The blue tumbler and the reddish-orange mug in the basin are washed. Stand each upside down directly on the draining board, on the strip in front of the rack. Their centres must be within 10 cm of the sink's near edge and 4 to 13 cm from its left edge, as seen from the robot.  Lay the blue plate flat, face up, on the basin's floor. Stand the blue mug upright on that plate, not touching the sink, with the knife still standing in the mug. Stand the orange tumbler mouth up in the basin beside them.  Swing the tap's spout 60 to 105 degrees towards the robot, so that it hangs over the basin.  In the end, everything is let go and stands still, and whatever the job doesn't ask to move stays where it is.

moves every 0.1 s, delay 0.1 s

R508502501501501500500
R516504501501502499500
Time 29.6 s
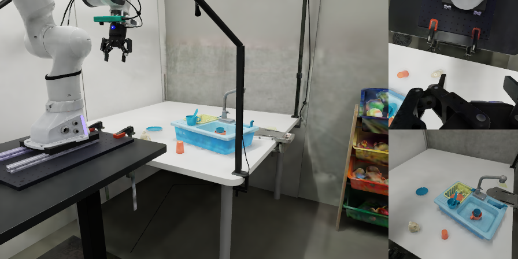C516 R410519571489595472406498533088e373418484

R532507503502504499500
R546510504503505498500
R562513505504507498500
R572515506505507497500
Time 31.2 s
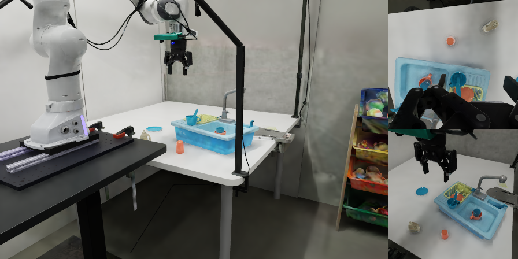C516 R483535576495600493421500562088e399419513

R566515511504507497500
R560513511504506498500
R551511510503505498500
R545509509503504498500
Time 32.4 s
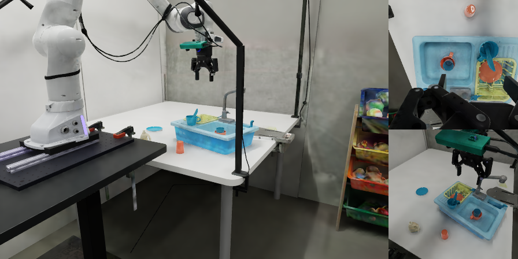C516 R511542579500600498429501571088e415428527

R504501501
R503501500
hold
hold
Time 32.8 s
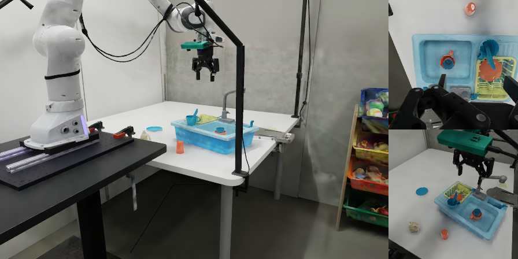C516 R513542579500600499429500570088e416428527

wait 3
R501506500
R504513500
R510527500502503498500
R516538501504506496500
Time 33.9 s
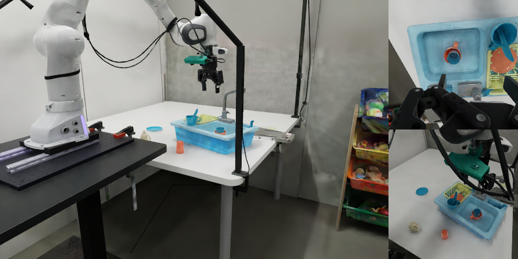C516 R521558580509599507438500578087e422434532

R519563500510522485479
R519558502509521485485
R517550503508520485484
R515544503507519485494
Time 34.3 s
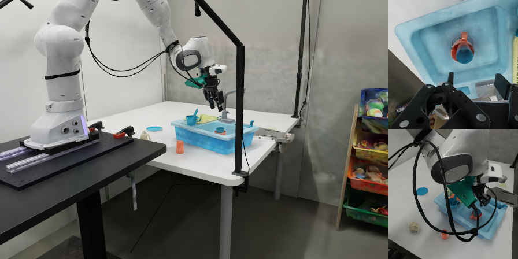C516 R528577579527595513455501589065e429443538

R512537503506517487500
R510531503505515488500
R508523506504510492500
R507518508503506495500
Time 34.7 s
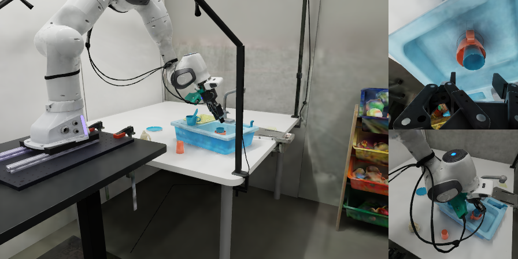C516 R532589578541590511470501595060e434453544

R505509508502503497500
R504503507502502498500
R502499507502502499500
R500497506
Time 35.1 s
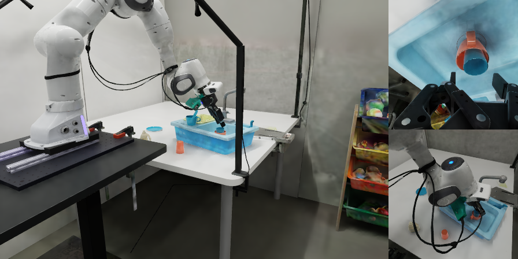C516 R534593579544589511473502596060e436457547

R499498505
R498499504
R497499504
R498499503
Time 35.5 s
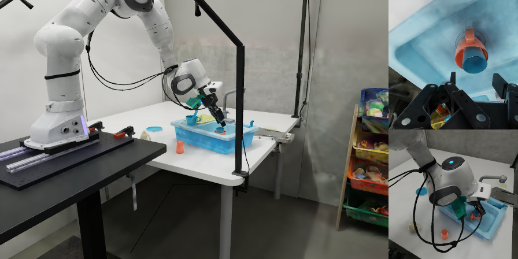C516 R534593579544589511474501597060e436457547

R498499502
hold
hold
hold
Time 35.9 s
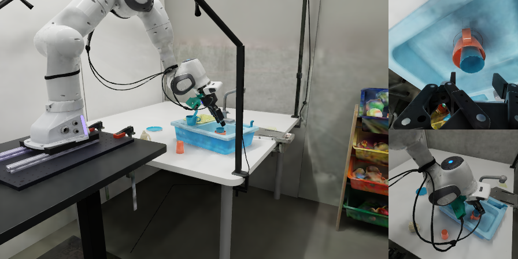C516 R534593580545589512474500597060e436457547

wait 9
R500504499
R499509499
R499513499
R500517500
R501518500
R502516501
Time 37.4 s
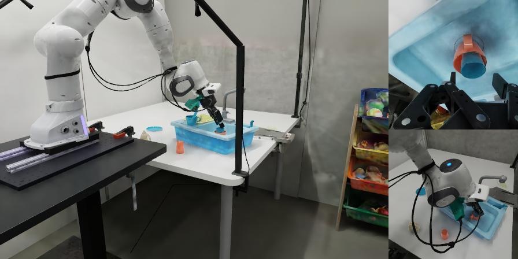C516 R532595579544589511474501597060e436458547

R504512502
R506508502
R507505503
R507504503
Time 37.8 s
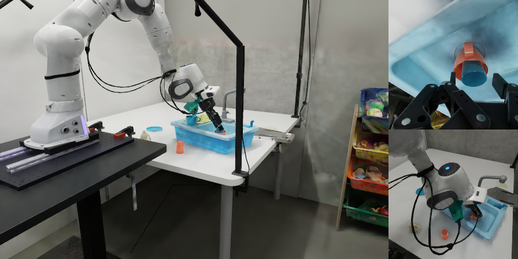C516 R531598579545589510474502597060e437460548

R507504503502500500460
R507504503502500500460
R507504502501500500460
R505503501500499499460
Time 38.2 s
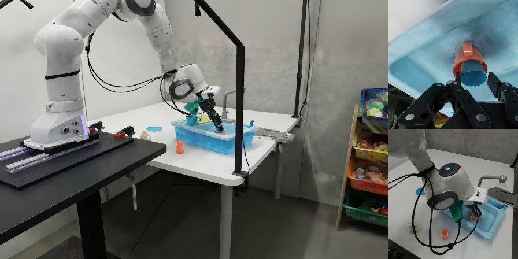C516 R532598579545589511475500597044e437461547

R503497501500499499460
R500492501500499500460
R500481499500499500460
R500471498
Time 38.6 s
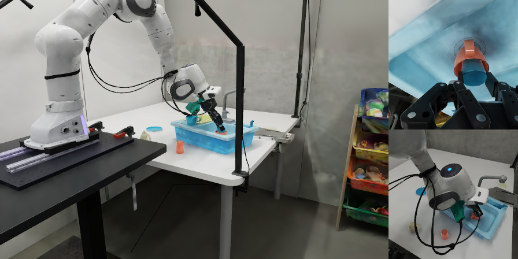C516 R534598579545588512475500597040e438461547

R499460497
R496452496499499502490
R489441495496501510490
R482432496495503516490
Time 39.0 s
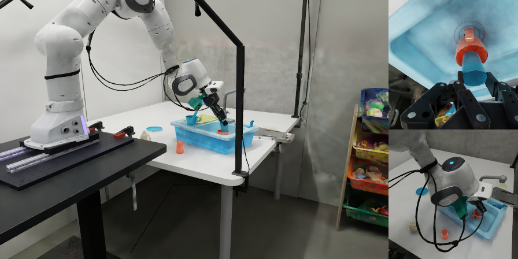C516 R537590580547588513475499597040e436457546

R472423502494506522490
R464419508495509525490
R452430514496510527490
R443442517496511527490
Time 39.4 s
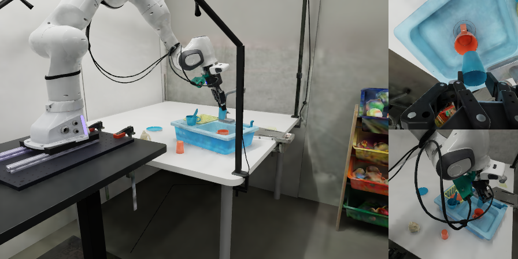C516 R533571582529596506480500598040e425445546

R433462522496510527490
R427477526496510526490
R424491530496509524490
R423500532497509522490
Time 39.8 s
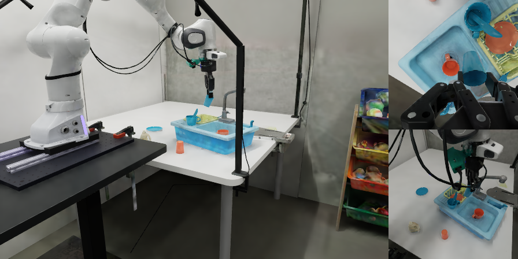C516 R517560589503600501489499599040e418439544

R422507534498508520490
R422511536499508519490
R423515536500508519490
R425518536500508518490
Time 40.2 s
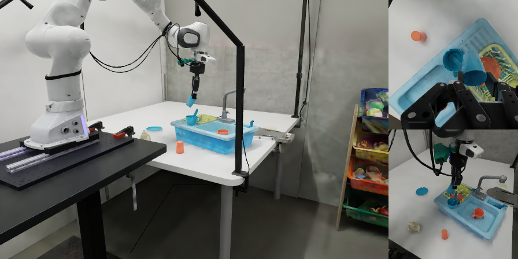C516 R496563599485599499495500600040e416439546

R426522534500508518490
R427525534500508517490
R428526534500507517490
R428527533500507517490
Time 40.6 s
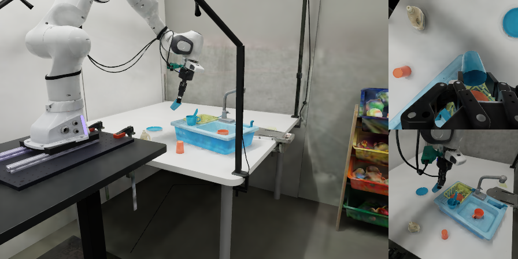C516 R477571610470595501501499600040e415442550

R429528533500507517490
R430528534500507517490
R431528534500507517490
R432529535500507517490
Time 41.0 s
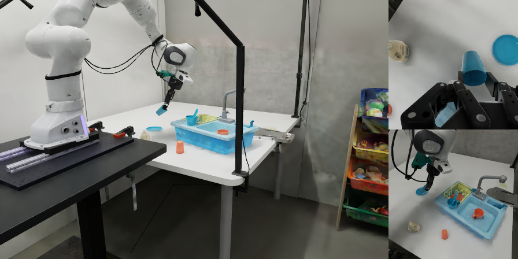C516 R457581619456590503506499600040e416447555

R434530535501508517490
R435531535501508518490
R436531535501508519490
R438532535502508520490
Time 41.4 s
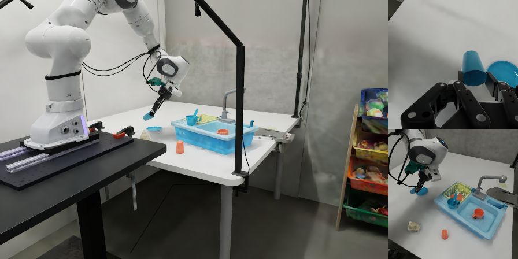C516 R438592629443582507512499599040e417454560

R443530533502508521490
R447528531502508521490
R454525529503508521490
R458522527504508522490
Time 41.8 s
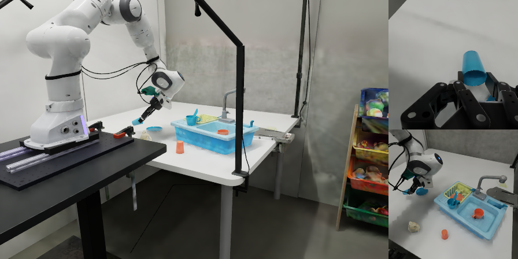C516 R421603637431571513518500598040e420465565

R465517524504507519490
R470515521504505516490
R476511517503503511490
R480507515503502507490
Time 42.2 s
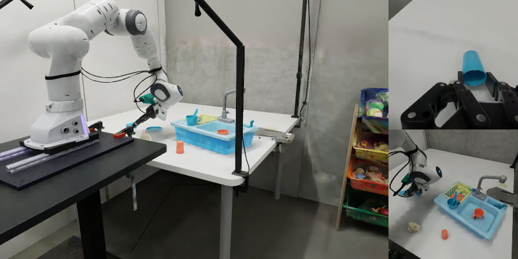C516 R412611642422559520525501597040e424476567

R485501511502501505490
R489497508501501504490
R492494506501501503490
R493494504501501503490
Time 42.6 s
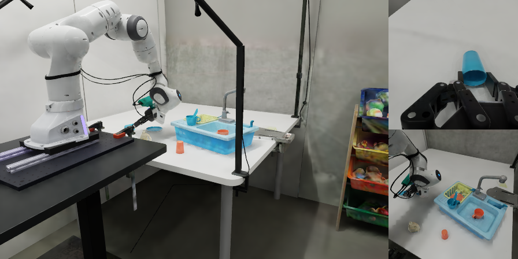C516 R409614645420556521526500597040e424481568

R492494503
R492494503
R493495501
R495497500
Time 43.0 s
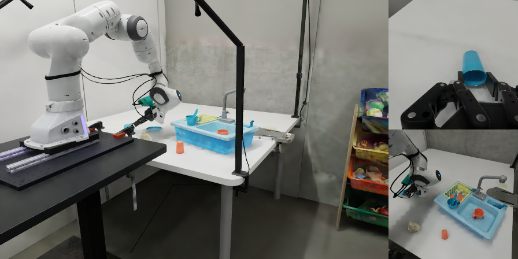C516 R409613646419555523527500596040e424481568

R496498499
R498500499
R499500498
R500500498
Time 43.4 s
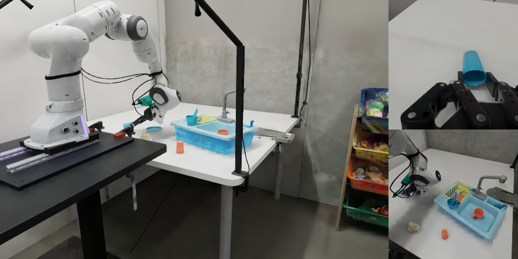C516 R407612646419553523527500596040e424481568

R501500498
R501500498
hold
hold
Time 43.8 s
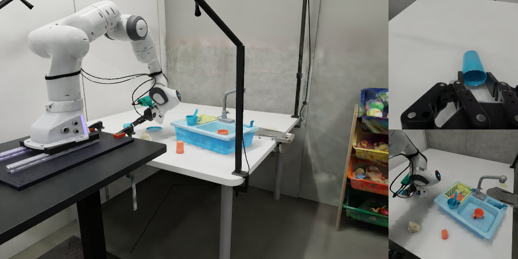C516 R408612646419554522526500596040e424481569

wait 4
R500503499
R500508499
R500512499500500501490
R500515500
R500514501
R501512503
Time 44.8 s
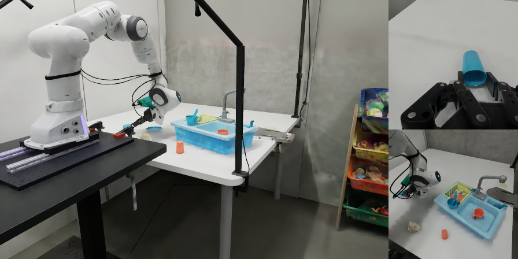C516 R407614645419554522526500597040e424481569

R503509505
R503507506
R504506506
R503507506
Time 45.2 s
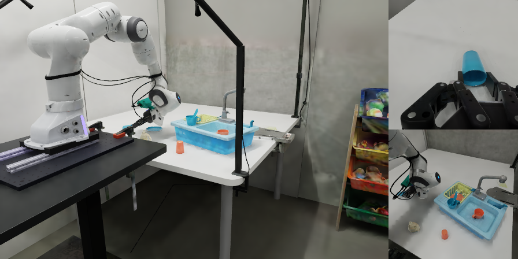C516 R407615644418554522526500597040e424482569

R503506505500500501514
R502505503500500501514
R502500501500500499514
R501494500499500498508
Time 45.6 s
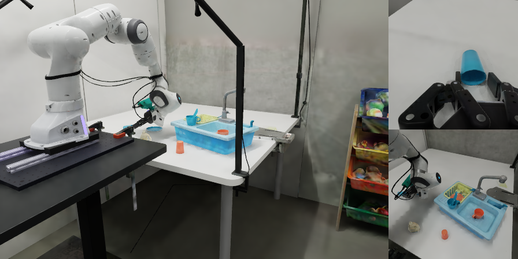C516 R407616646418553522526500597050e424484569

R500488500498500494500
R500484500497500491500
R498483499495500485500
R496483495493500481500
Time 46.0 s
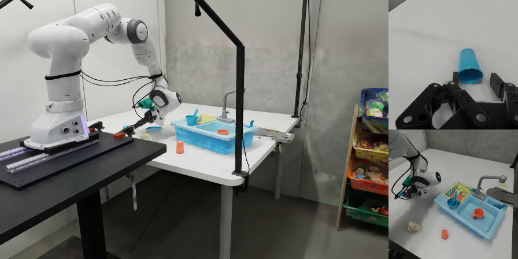C516 R408616647420556523526498596054e423483570

R494484492492500476500
R493486489490500473500
R493487486490500472500
R494488484490499471500
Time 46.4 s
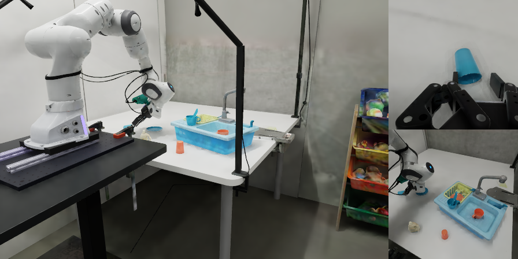C516 R408615650433572520527498596054e414475572

R496488483490499471500
R498489483490500471500
R499489483490500471500
R500489484491500471500
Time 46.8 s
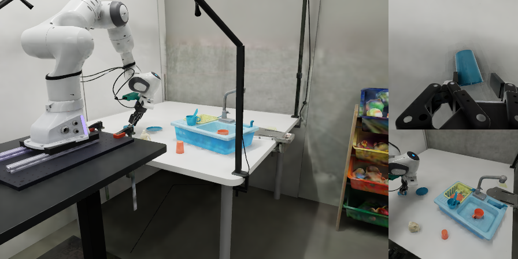C516 R406615650455589513526499597054e399467574

R500489485491500471500
R500489486492500471500
R500489487492501472500
R500489488493501472500
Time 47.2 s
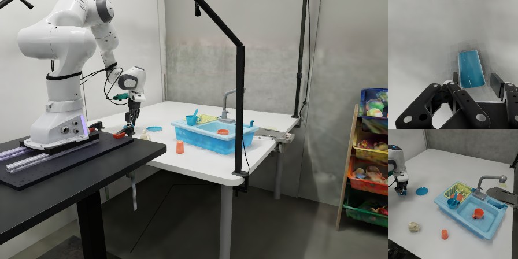C516 R405615649482598504525501597054e382465575

R502490490493501472500
R504493491494500471500
R505497492494500471500
R505499493494500471500
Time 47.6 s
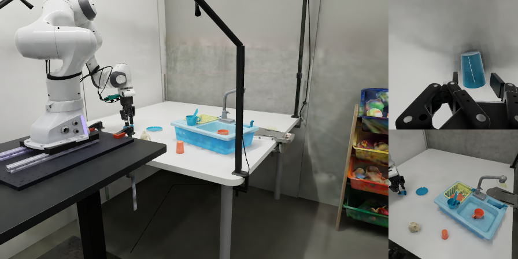C516 R404612648508600497526501597054e363467574

R505500493493500471500
R505499495492500472500
R505499498493500472500
R506499500493500472500
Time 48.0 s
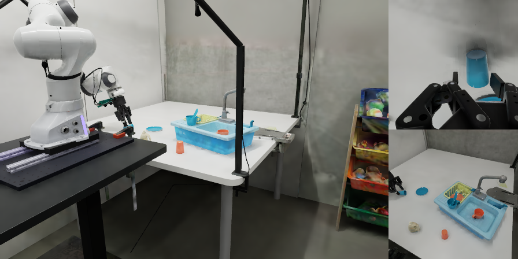C516 R403612647535593490526501597054e346475570

R508502500493500473500
R508505501494500475500
R509508502495500480500
R510509502496500484500
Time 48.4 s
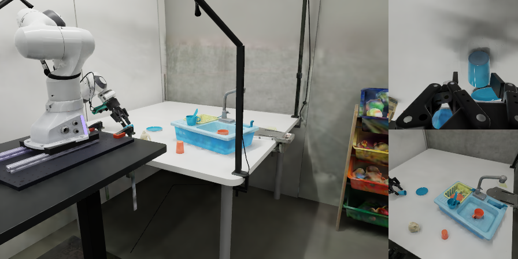C516 R401613646557581485526501597054e335487567

R511508502497500488500
R510506501498501491500
R509505501498501493500
R507503500498501495500
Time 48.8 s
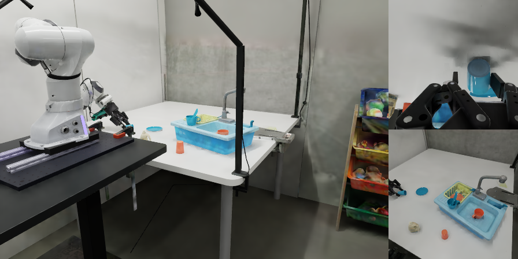C516 R402616647566574483525500597054e332497566

R506500499498501497500
R505498499
R506496499
R506496498
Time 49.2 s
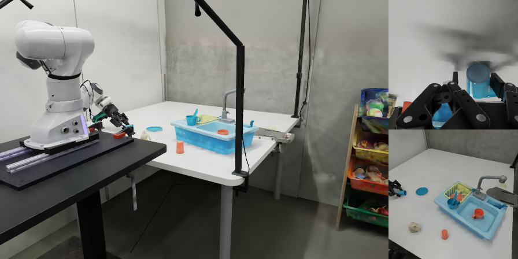C516 R402618647568572483525500597054e333500566

R506496498
R505497498
R503498498
hold
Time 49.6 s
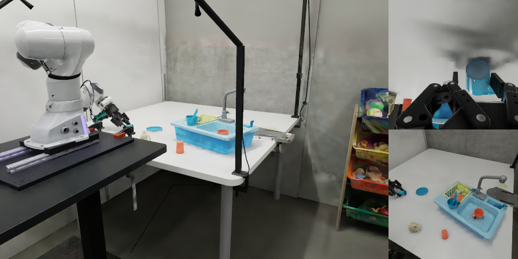C516 R404617647569570482525500597054e333500566

R497500498
R495500498
R495500498
R496500498
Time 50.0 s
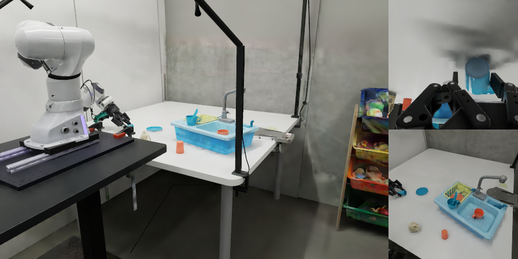C516 R405617647569570481526500597054e334499567

R498500498
hold
R501500498
R502500498
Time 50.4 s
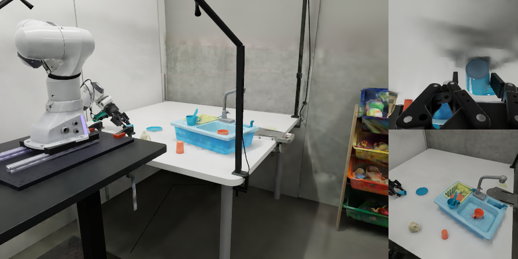C516 R404617647568571481526501596054e334498567

R501500498
hold
hold
hold
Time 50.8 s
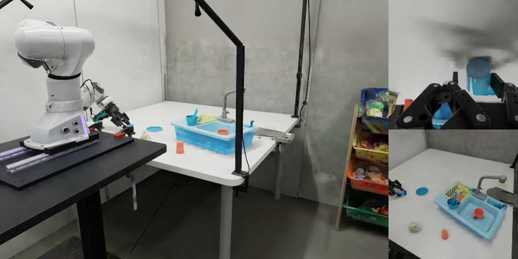C516 R404617647568571481527501596054e334498567

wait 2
R497499502
R495499505
R494499506
R493499506
R494500505
R496501504
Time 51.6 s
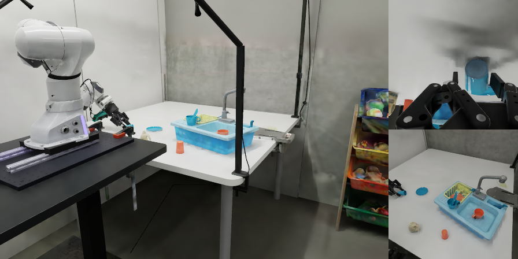C516 R403616647567571481526501597054e334498567

R497501503500500499460
R498501503500500499460
R498501503500500499460
R498501503500500499460e503500502
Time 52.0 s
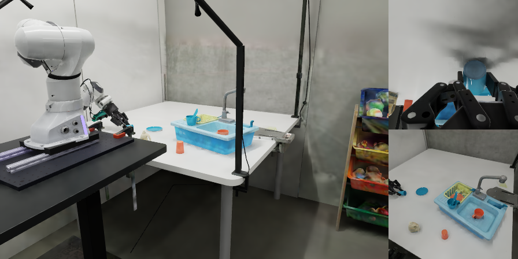C516 R402616648567572481526501597038e334498567

R499493502500500499465e502494501
R499486502500500499465
R501475501501494506465
R501466500502488511490
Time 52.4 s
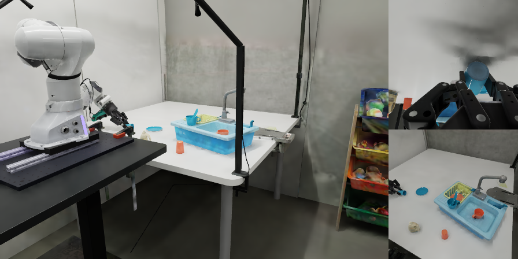C516 R402615649569571482525500597035e334496567

R505459496502481518490
R507454489501476523490
R511455480500473527490
R513457474498472529490
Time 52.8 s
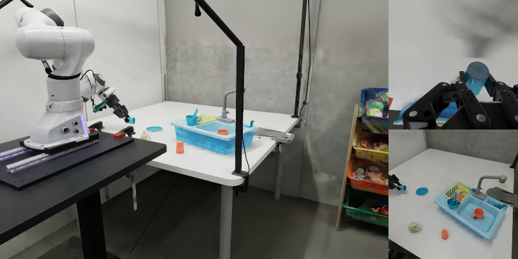C516 R404605652560580496507499600035e336481566

R519460469496471531490
R525460469495471531490
R532461469495471530490
R537462469495471528490
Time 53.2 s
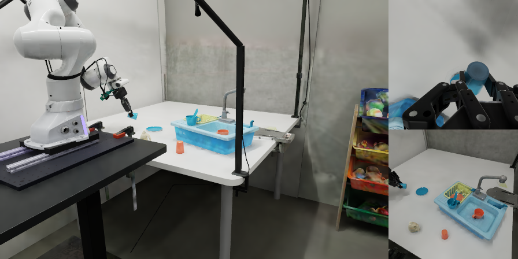C516 R410596646536593504480503598035e355457565

R544466466493471526490
R549471462492470524490
R553479456488470523490
R555486454486470522490
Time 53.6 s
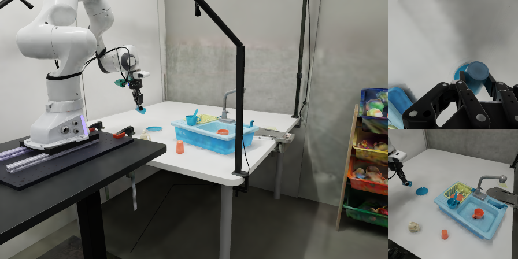C516 R425586638508600503452502588035e385442560

R556493456484470522490
R556499459483471521490
R557504462482471520490
R560510465480471518490
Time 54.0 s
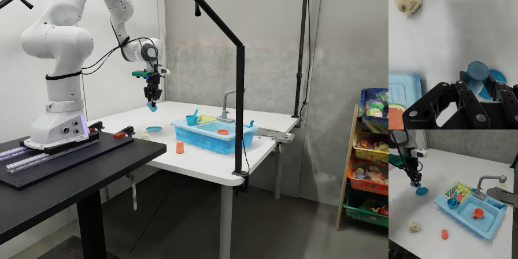C516 R443578624488598486428501570035e401439554

R559517468478470516490
R558522471477470514490e540563534
R554525475476471512490e535571537
R550525479475471511490
